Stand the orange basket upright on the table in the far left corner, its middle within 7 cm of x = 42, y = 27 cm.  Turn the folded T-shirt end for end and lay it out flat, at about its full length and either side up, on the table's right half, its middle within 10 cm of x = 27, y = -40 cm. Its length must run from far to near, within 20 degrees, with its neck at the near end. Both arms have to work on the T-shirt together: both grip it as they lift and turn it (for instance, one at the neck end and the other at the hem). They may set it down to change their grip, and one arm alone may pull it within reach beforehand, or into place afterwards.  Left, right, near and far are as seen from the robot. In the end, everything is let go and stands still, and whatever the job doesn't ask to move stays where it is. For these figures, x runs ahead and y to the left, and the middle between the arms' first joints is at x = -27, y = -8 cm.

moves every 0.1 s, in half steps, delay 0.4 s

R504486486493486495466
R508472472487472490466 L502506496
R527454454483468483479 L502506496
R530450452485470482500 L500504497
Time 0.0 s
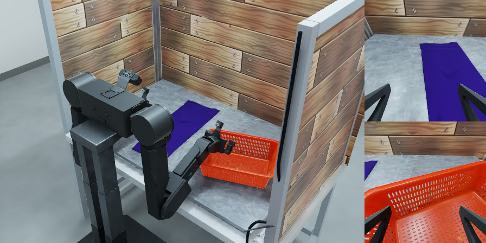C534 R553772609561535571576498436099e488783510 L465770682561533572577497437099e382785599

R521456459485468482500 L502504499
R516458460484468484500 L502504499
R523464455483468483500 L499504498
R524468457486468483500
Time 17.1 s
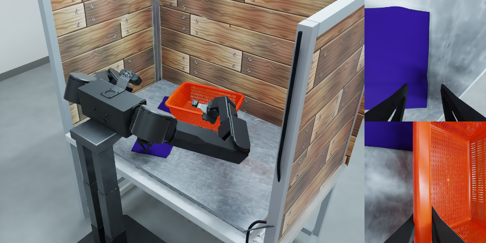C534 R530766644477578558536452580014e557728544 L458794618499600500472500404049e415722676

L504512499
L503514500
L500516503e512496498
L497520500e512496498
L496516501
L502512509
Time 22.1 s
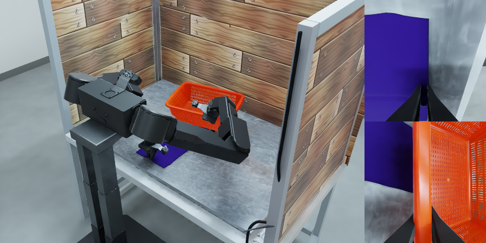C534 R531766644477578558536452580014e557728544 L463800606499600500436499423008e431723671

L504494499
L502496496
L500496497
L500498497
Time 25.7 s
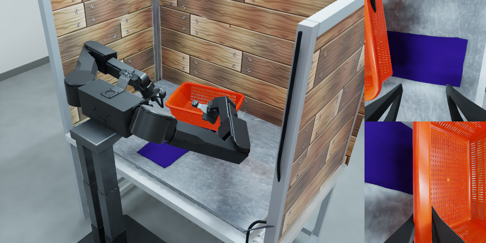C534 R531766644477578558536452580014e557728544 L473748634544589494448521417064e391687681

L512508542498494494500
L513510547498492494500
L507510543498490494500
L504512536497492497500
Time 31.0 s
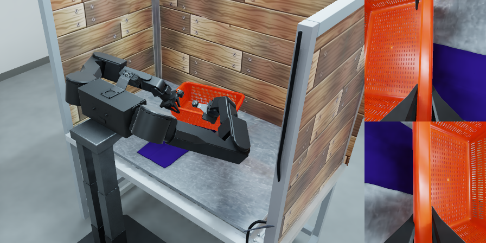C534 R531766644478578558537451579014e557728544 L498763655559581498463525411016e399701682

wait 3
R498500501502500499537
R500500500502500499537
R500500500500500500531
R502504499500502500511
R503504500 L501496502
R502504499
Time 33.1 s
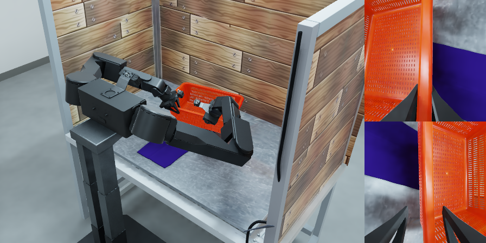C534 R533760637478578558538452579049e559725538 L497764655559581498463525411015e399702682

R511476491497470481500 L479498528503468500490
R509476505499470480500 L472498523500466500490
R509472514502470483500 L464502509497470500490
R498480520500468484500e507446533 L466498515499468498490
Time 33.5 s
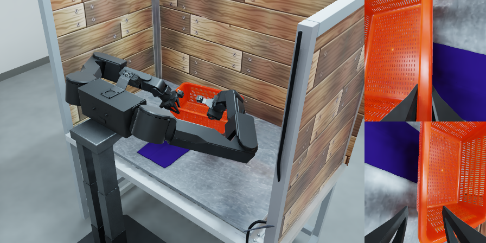C534 R536752632477580556529451582049e561719535 L497764656559581500465525410015e399702682

R493482519500468484500e510420528 L468494518502468499490
R505486506495466475500 L470496520502468499490
R504496499495466478500 L473498520502470499490e486526496
R506502495494468477500 L475504529502468499490e489530496
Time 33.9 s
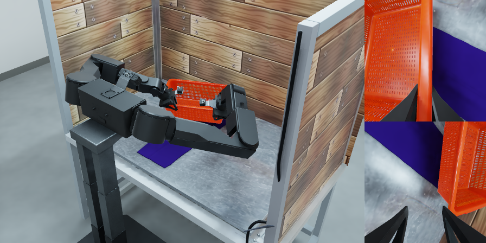C534 R540751630477584549504450587049e562715537 L493764664556581517491526404015e396704681

R511500494494470477500 L478508536499466498490
R512494498495468478500e497426515 L484514547500466500490
R512496495493468480500e494430518 L492516559502464499490
R515496496494470477500 L492524572502462499490
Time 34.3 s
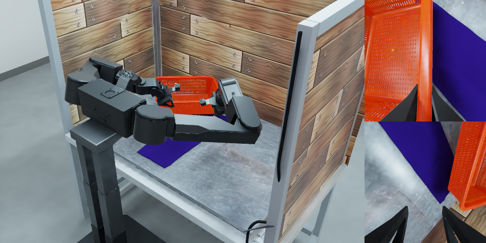C534 R540749633478587543477452585049e563701542 L488763671550580532516528405015e394707681

R512498498495470478500 L499528568500464500490
R502500499494482487500 L505520540500480500490
R502498499496482485500 L503518544501478502490
R501496504496472483500 L498522557500470500490
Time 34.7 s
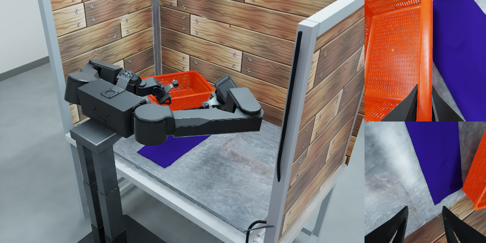C534 R542748633482591537452459578049e563689545 L483766682541580544540527413015e394711680

R498494504497478487500 L500522544498476501490
R494494508498492494500 L498524541498478501490
R489498506 L499524540498478501490
R489498506 L500524541498478501490
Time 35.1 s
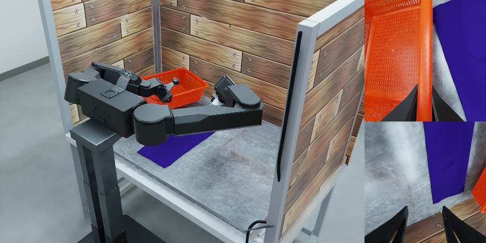C534 R545749632487594532437467570049e562683546 L483769693532580552556528422015e397713680

R489498506 L499528530498482501490e515528493
R489498506 L499528521500488500490e509528492
R494496505 L500528513500492500490
R497496503 L498524504
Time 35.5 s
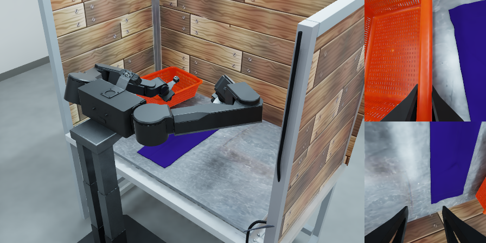C534 R546748632488594531432470567049e561681547 L483772702523580556568528432015e401716679

L500518503
L500520497
L499524496
L501522494
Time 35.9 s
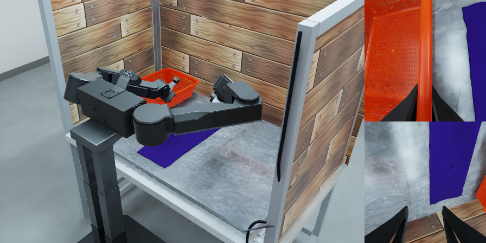C534 R544748633489595530431470566049e561680548 L482777706519580558573528437015e402719678

L502520496
L503514495
L502512493
L502510493
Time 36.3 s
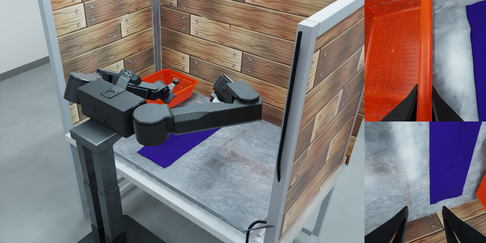C534 R544748633489595530431471566049e561680548 L481779707518579558573528438015e402721678

L502510493
L502510493
L501510492
L499510493
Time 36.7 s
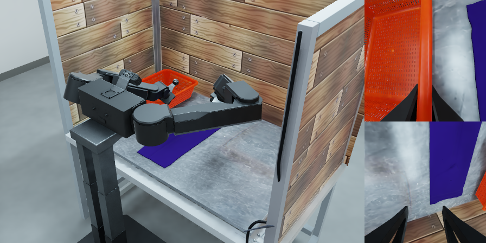C534 R544748633489595530431471566049e561680548 L482780708519579559574528438015e402722678

L499508493
L499506496
L499504496
L499504496
L500504497
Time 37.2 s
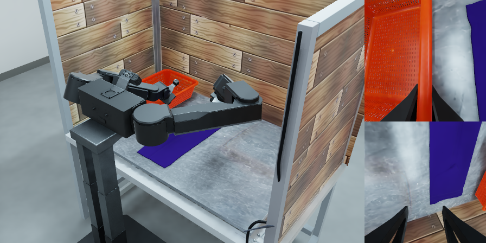C534 R544748633489595530431471566049e561680548 L482780707519579558574528438015e403722678

L500502497
hold
hold
hold
R501506507499488496491 L500498500500500500535
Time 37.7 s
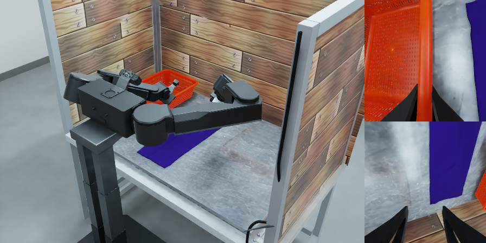C534 R544748633489595530431471566049e561680548 L482781707519579558574528438015e403722677

R500514516498478491491 L500498500500500500535
R502518522497476487494 L501498502500500500529
R508518522497478487500 L501498502500500500509
R514514517498484488500 L501470489
R517512514498488491500 L499444477
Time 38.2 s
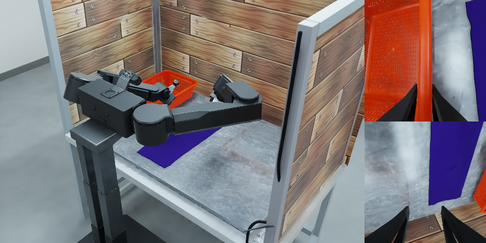C534 R543749633488595529426472561043e561680549 L482781707518580558573528438030e403722677

R513510513499488493500 L508416472505506496500
R515506511501494494500 L514420486508506494500
R513506510498494494500 L503428482506508495500
R514508514498490491500 L489436471502508499500
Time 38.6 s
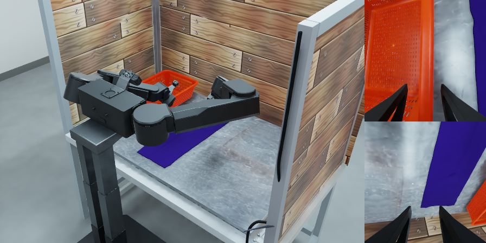C534 R542753637491596525414480547040e559678555 L480781703515582555574527439049e403721678

R511510517498486491500 L491422461502512499500
R512506511501492494500 L499434480505510496500
R516508513499492493500 L497456469499518496500
R516510516499486490500 L483476449494528499500
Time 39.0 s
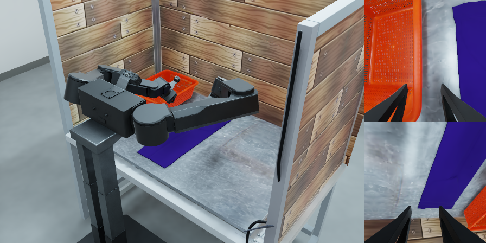C534 R542754639493597524410483540040e558678557 L483771698519582554572526436049e404716679

R514510514499490493500 L481478456493522498500
R511510517498486491500 L485478450492524496500
R515514518498482488500 L486486439489532499500
R513512515499490493500 L483490457493522498500
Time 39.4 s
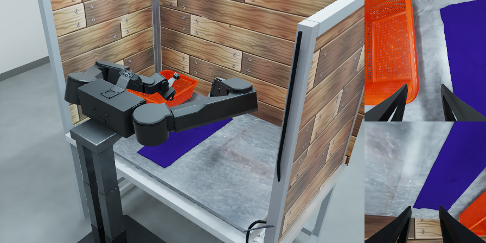C534 R542756641496597523405489529040e556678561 L482763688525584548562524426049e400711680

R512510514498490491500 L480494457493520498500
R516516516498482488500 L480496441489530499500
R512520521497478487500 L475496427484536500500
R512518521497480487500 L472496429486534499500
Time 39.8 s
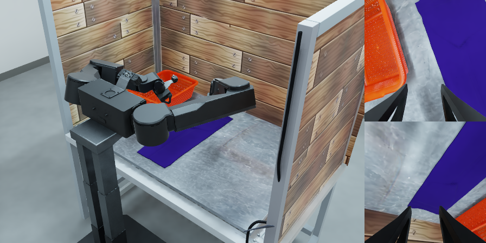C534 R541758644498598522402494518040e555678565 L480761679532586538549519415049e394710681

R514520520497480490500 L477498428487534500500
R514520520497480490500e494522518 L475502427490536503500
R516516513498492491500e499524508 L483500457496522501500
R507522512499492496500 L480506457497520505500
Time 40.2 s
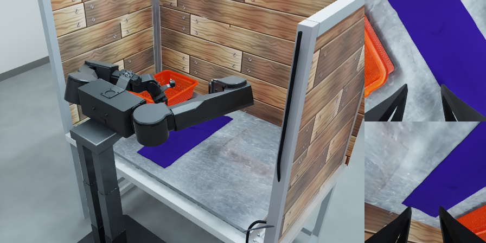C534 R541760647502598521400501502040e553678569 L478762667539589522529511405049e388710680

R503522516498484494500 L475516442495528509500
R504516515499488496500 L479514447496522508500
R509522511498488494500 L482520447499522511500
R513526510497484490500 L480526439500528513500
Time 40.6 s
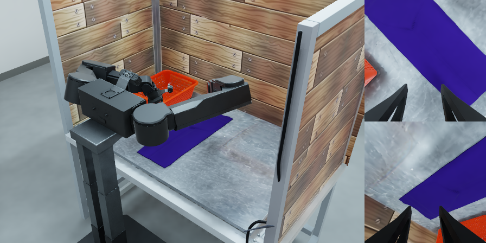C534 R542762650507598520401509488040e551679572 L476762655541591509509505401049e385710680

R513526510496490493500e499530511 L487520443502526509500
R505526512498488494500e499532511 L488522442503526510500
R504526515499486496500 L484530438507528515500
R509516514498490494500 L488526442505524512500
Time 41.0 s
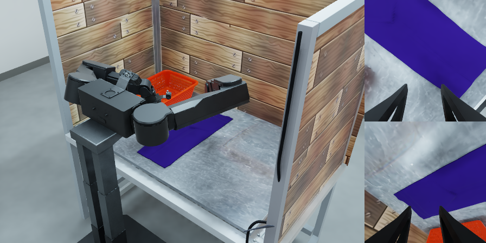C534 R542763653509598520404514475040e549680575 L472766646534594501493503400049e387711680

R507516518498488494500 L489524439502526512500
R510522515498484491500 L483530442504528515500e561498499
R513520510498490491500e496524508 L486526446505524512500e561490499
R510522509496488493500e498528507 L491520448507526512500
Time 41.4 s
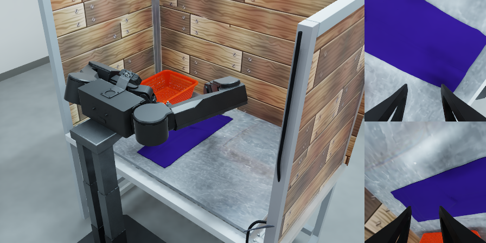C534 R541766656512597520409519464040e548683578 L470771635525597498476504403049e394713680

R503526513497484497500 L493516451509528511500
R507520515499490496500 L494518455506524508500
R507516515501490494500 L493524457505524509500e575486487
R509520511499486493500 L488530458507522512500e581482485
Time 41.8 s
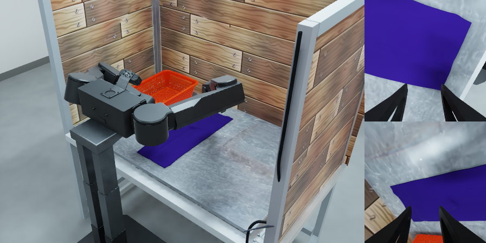C534 R542769658517597520416524451040e545684582 L466779623513599496459502409049e407715679

R511522507496488493500 L491524461510524512500
R509518505496496495500 L503508482505514503500
R508516504497498497500e501524502 L501516502
R510518502497496497500e504526499 L502526506e522490495
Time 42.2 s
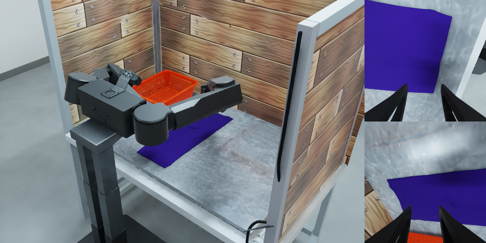C534 R541770662518596522423528443040e544686584 L464784614505600497446500416049e417716677

R504520502500498503500 L500530503504500502500e525494492
R510514502500498500500 L495524504507504505500
R508508506502498499500 L509514508
R507510505500498497500 L504516507
